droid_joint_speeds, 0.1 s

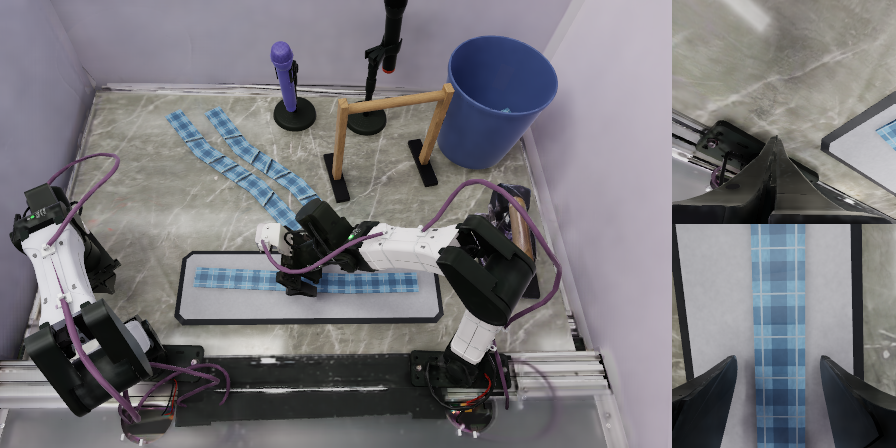R joints 55 99 51 -5 -25 -25, 181 45 41, 0 71 -71, 100 -1 -2, 69. L joints 33 61 44 -64 -2 -10, 125 389 92, 11 11 -99, 69 -72 0, 0. Camera -217 -6 980, 49 -4 -87, 1 -100 6

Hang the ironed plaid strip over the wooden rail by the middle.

[0.00, 0.06, -0.06, 0.13, 0.00, 0.00, 0.20, 0.00, 0.00, 0.00, 0.00, 0.00, 0.00, 1.00]
